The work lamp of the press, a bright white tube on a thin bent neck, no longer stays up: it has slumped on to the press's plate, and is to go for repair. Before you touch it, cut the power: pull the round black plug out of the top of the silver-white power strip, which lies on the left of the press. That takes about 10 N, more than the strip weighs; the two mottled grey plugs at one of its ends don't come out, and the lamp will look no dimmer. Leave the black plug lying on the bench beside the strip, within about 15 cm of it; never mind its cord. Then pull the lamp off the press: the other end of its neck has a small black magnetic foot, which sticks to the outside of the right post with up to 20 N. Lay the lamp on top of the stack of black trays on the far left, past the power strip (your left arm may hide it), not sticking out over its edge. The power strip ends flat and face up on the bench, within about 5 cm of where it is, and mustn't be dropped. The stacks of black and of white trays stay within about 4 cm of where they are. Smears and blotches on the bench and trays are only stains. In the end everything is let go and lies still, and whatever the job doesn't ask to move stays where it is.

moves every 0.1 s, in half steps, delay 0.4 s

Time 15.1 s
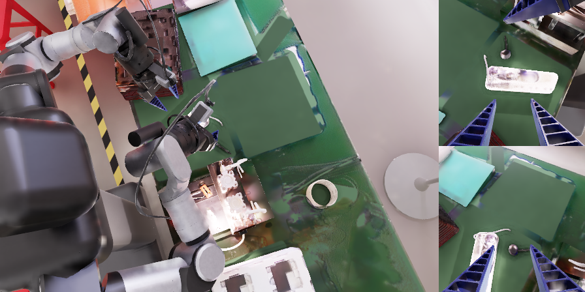C574 R493735340544571555578500437055e486699246 L462743360547578458439494421055e370705379

R501502498
hold
hold
hold
hold
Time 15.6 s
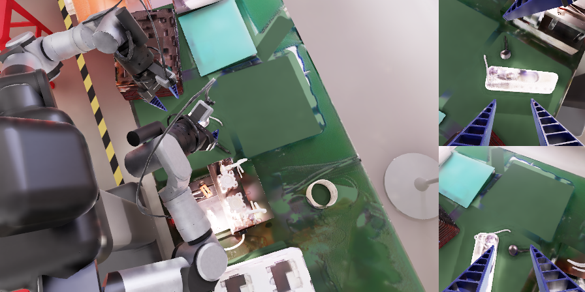C574 R493734340544571555578501437055e487697246 L462743360547578458439494421055e370705379

hold
R505490491 L500500496
R509478486500502500500 L502500490
R517456477501504498500 L501500479
R521442467503504499500 L501500468499502502500
R517454477e523464483 L501500475
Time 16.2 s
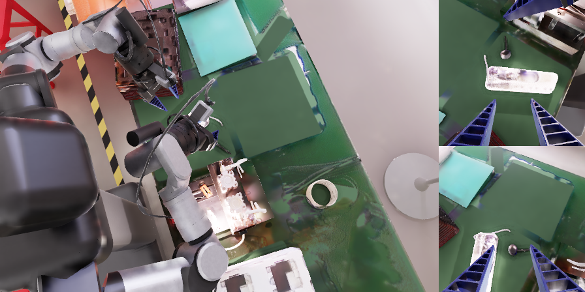C574 R493735339544571555578500437055e488696245 L462743360547578458439494421055e370705379

R519460471503504499500e525460479 L502498473
R524456458501504496500 L502498465497500501500
R528458453501506496509 L503498458
R526468454501506498509 L502500460
R526474452502506501511e518464451 L501498458497502501500
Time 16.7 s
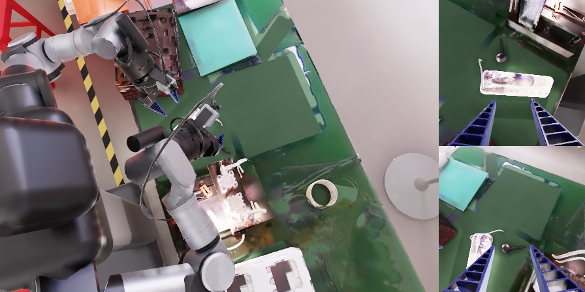C574 R498725332546571554576500435055e492690240 L462743354546578458439494421055e371706379

R527474450503504499507e519458443 L501498458
R527470450501504496509 L503498458
R524472451501504498506 L503498456497504501500
R527474450501506498509 L505498451
R526476452503506499506e503464441 L509498446
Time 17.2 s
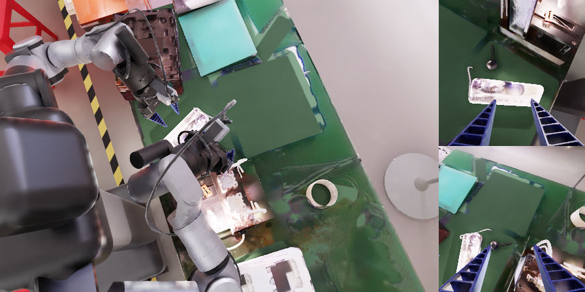C574 R505717319550570552572500431069e496683229 L463742344545578456439492422055e373708378

R529480451503504499507e500462436 L510496438497504501500
R533484451501504498505 L512496434495504502500
R533494451501504498506 L512496434
R535498453501504498500 L512496434497504501500
R535502451500506500500 L512496434497506501500
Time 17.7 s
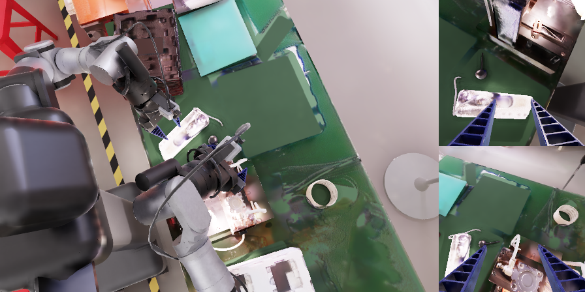C574 R512711306553569550569500428081e497676215 L465741332544578455438490423055e379712376

R537500452503506499500 L512496434496504500500
R540500451503506499506 L514496435e547508494
R538500450500506500506 L513496437497504501500e551502495
R538500450501506498506 L514496439
R540500451501506498500 L517496438497504503500
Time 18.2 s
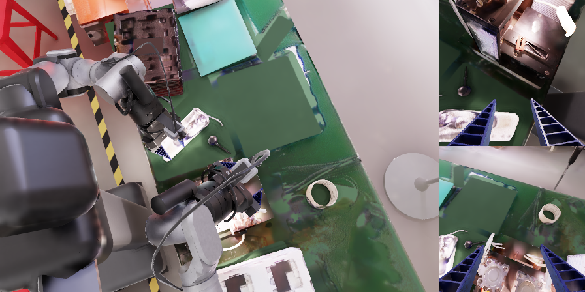C574 R521710294556568548566499425086e493672200 L468740316542577452436486424055e391716373

R540502451500506500505 L516496435
R540500449503506499500 L517498438e556500482
R538500448503506499500 L516498435497504501500e555496484
R538502450500506500500 L517496438
R540500451501506498505 L519496437497502501500
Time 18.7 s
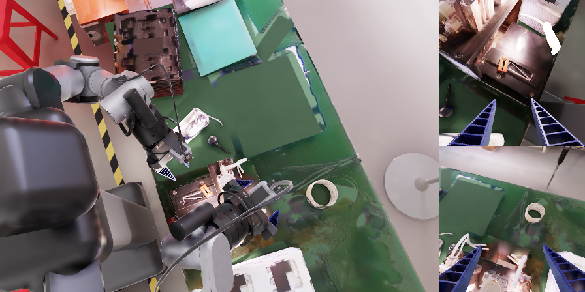C574 R531711281558567546563499422095e486667187 L472739301540576449435484425055e404718368

R540502449501506498505 L517496436497502503500
R538506448500506500500e473488475 L517498438e550492474
R538506450e476490478 L517498438497504501500e550486480
R538506450501506498500 L517498438
R539508446501506498500 L517496438497502501500
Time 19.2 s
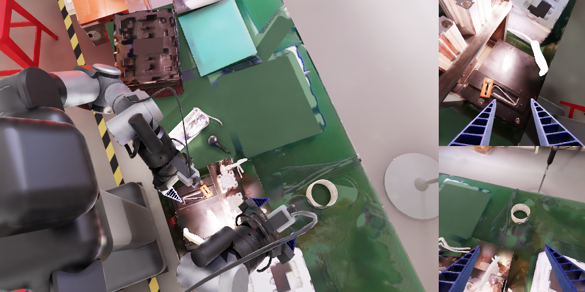C574 R540711269561566544559500419101e479662178 L477738285538576447435481427055e417719361

R537510447500506500500 L515496437
R537510446500506500500 L517498438499502502500e550476476
R536510449501504498500 L516498440e551470483
R537510447501506498500 L516498444499504502500
R536510449 L512500457
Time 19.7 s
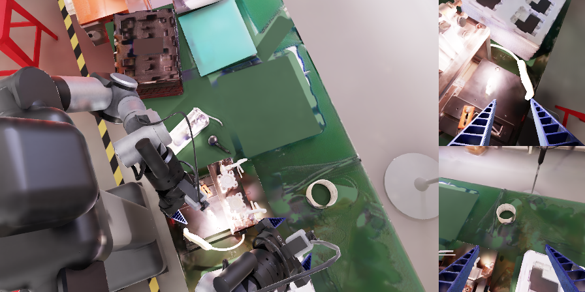C574 R550713256563566542556500417101e473657173 L482736269537575445434479428055e428717353

R532508454500504500500 L507502475
R524506464 L504502484e522478510
R519506473500504500500 L502500490e522472521
R517506477
R514506480
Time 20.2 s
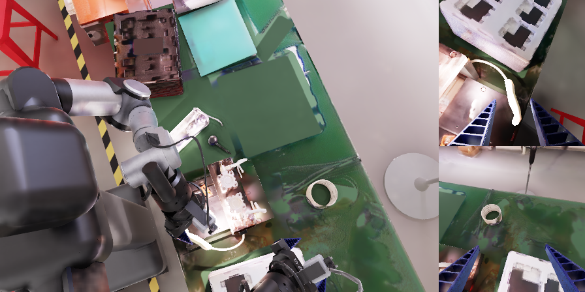C574 R558715244565565540553500415101e470654171 L485736258534575443433477429055e437713347

R511504483
R507504486 Le511482517
R506504489 Le514478520
R506504489500502500500
R506504489
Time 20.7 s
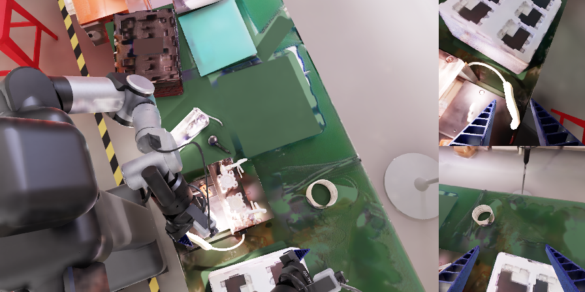C574 R562716239565565539552500414101e469653170 L485736257534575443433477429055e440709349

R506504489
R506504489
R505502493 Le510482514
Le510484514
hold
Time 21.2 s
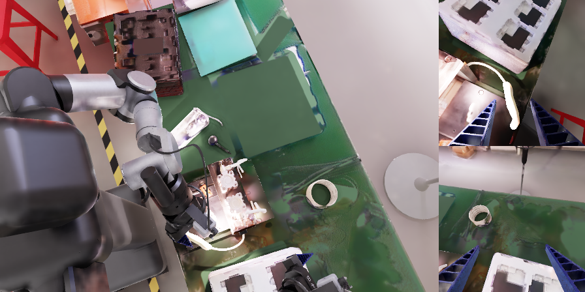C574 R564717236566564539551500414101e469653170 L485736257534575443433477430055e442707351

hold
hold
L501512498
L503522497
L507542494
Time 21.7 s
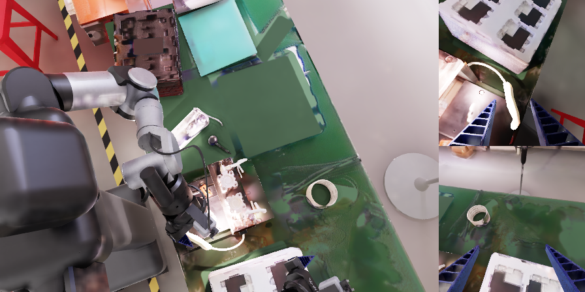C574 R564717235566564539551500414101e469653170 L485736257534575443433477430055e442706352

L508554490
L506558489
L507552488e494506498
L507540488e501500498
L508530490
L506520489
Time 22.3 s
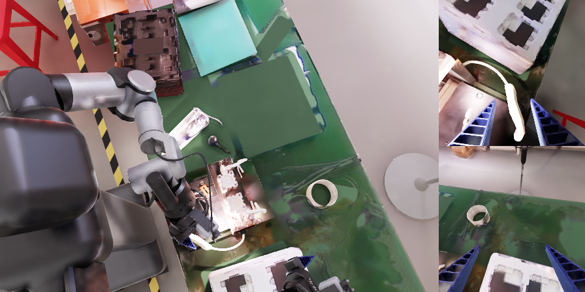C574 R564717235566565539551500414101e469653170 L487746255534575443433477430055e440708351

L503514493
L501508496500500500486
L501502498498500499486e506492507
L501500498498500499492e506492507
hold
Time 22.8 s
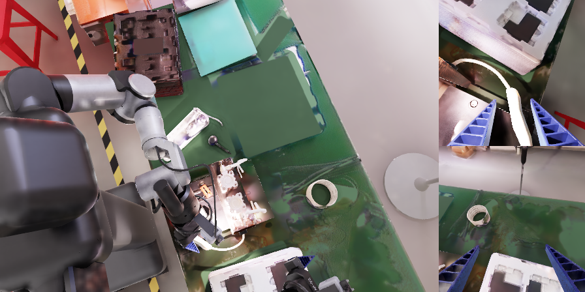C574 R564717235566565539551500414101e469653170 L488753252534575443433477429055e440709350

hold
hold
L500500500500500500460
L498500499500500500460
L500500500500500500472
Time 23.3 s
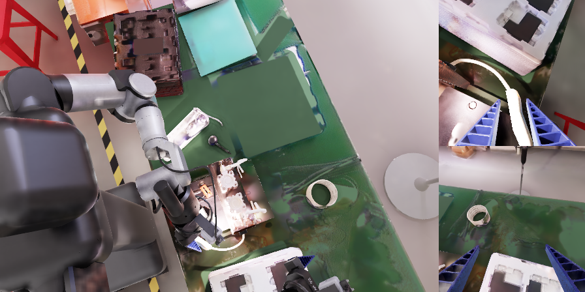C574 R564717235566565539551500414101e469653170 L489753252534574443433477429042e440709350

L501500503503500499478
L501500503502500501478
L502500501500500500478
L502500507500506500490
L500498513500512500490
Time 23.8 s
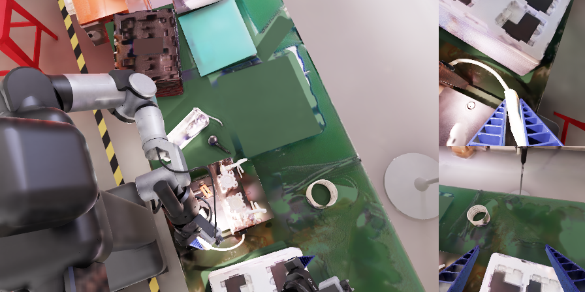C574 R564717235566565539551500414101e469653170 L488753252534575443433477430022e441708351

L499498521500518500490
L497496525500522500490
L500496528500524500490
L500496528500526500490
L504492525500524500490
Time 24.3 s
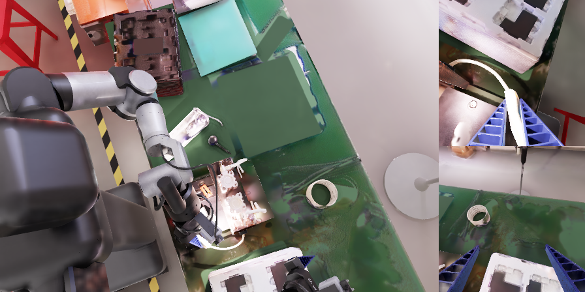C574 R564717235566565539551500414101e469653170 L488753254529574440427477436022e441706353

L508488520500524500490
L511470504500518500480
L515458495500512500480
L516450487499506497480
L521452489
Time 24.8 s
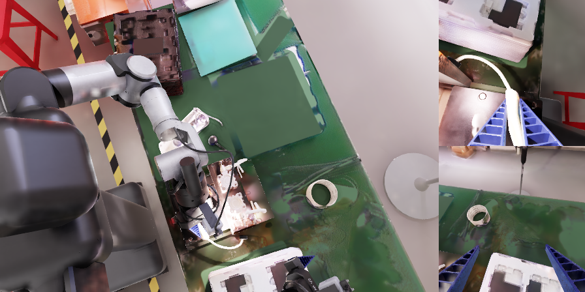C574 R564717235566565539551500414101e469653170 L487752260513575435413477456020e444700359

L513470494
L500488494
L498496495
L498496495
L497496497
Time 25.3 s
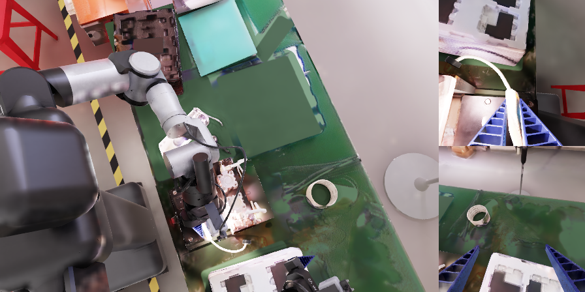C574 R564717235566565539551500414101e469653170 L490743259511575435411477459020e448695358

L497496497
L499496497
hold
hold
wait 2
L500484500501500498490
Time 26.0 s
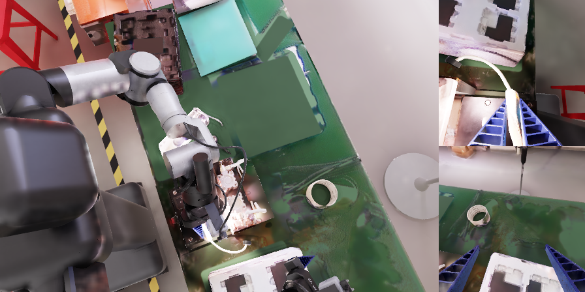C574 R564717235566565539551500414101e469653170 L489743259510575435411477460020e448694358

L501468498501498496490
L503432499504498495490
L503408499507496494490
L504394506508496490490
L498396516510498491490
L496410545507498492490
L492426567507496492490e492468540
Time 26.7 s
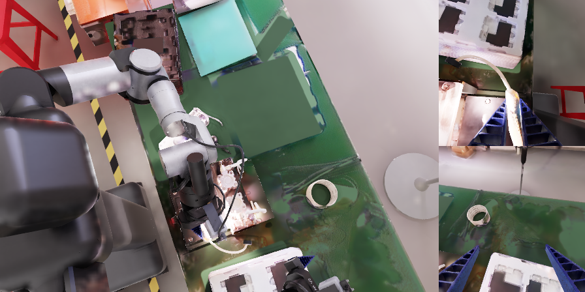C574 R564717235566565539551500414101e469653170 L489731258513576437412480457020e451689358

L491452576507494494490e481486544
L486466565502496494490
L493486548
L491496546
L488502555502496501490
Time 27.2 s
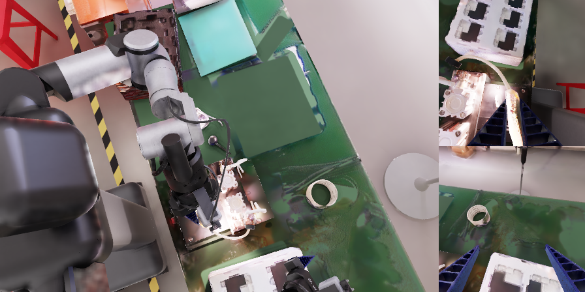C574 R564717235566565539551500414101e469653170 L487710270520580443412488453020e452678364

L490504562502494501490
L488504560500496500490
L488504562500494500490
L488504562500494500490
L488504562498496499490e452516538
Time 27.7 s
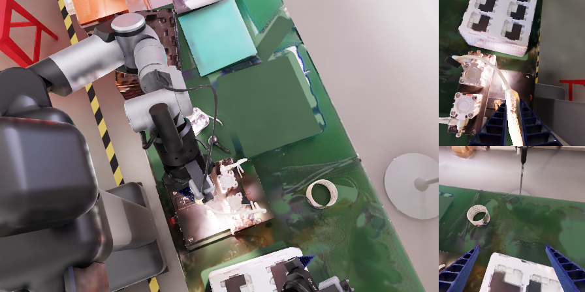C574 R564717235566565539551500414101e469653170 L485708284522580445414490451020e445677374

L488504560498494499490e451516535
L488504562500494500490
L487504563500496500490
L487504563500494500490
L488504562500494500490
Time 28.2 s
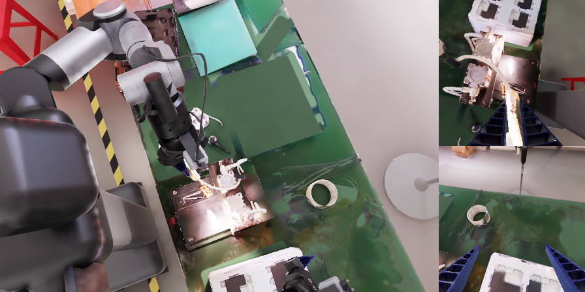C574 R564717235566565539551500414101e469653170 L481709300525580445416490447020e433679385

L490504560501492498490
L492506561501488498490
L492510561499482497490
L494512562499476497490
L494514562501474498490e433506514
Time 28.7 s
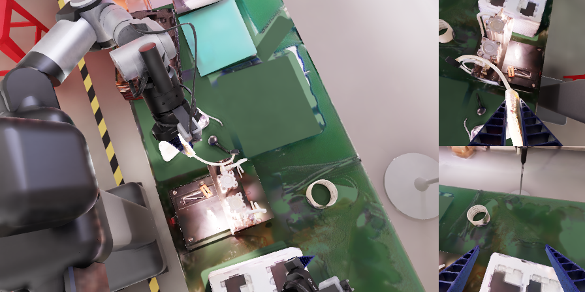C574 R564717235566565539551500414101e469653170 L478710315528580447418491443020e419679393

L495514560501474498490e435508508
L495516560499472497490
L496516563499472497490
L493516564501472498490
L495514564501472498490
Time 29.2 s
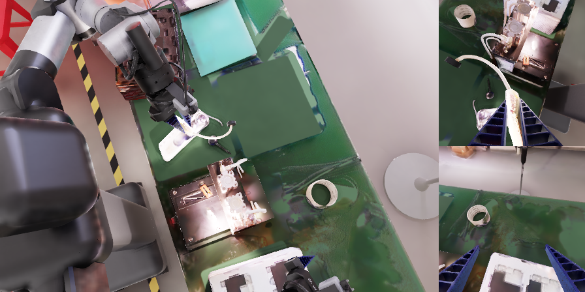C574 R564717235566565539551500414101e469653170 L477712331540579453431492428020e402678398

L494514562501472498490
L494514562501472498490
L495514560499474497490
L496514563499474497490
L494516562499472497490
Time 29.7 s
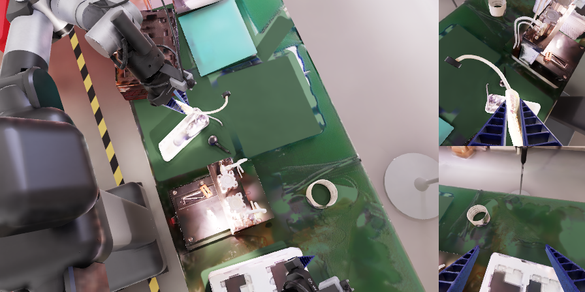C574 R564717235566565539551500414101e469653170 L476715347552578465451493413020e386679398

L495514560499472497490
L486516555499474497490
L480516554501474498490
L467518549501474498490
L458520544501476498490e443538458
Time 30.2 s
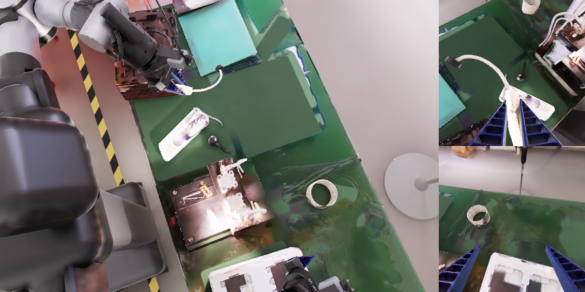C574 R564717235566565539551500414101e469653170 L475719362561576478473494404020e374682394

L455522541499476497490e445536454
L459518542499476497490
L458518544501476498490
L456518543501474498490
L457520542501476498490
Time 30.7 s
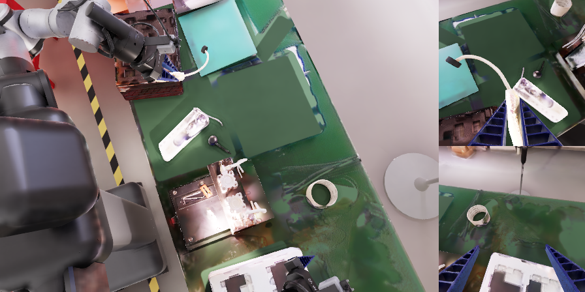C574 R564717235566565539551500414101e469653170 L467723375567574492496494400020e362689386

L458518540501476498490
L457518542499476497490
L457518542499476497490
L455520545501474498490
L455520545501474498490e477520447
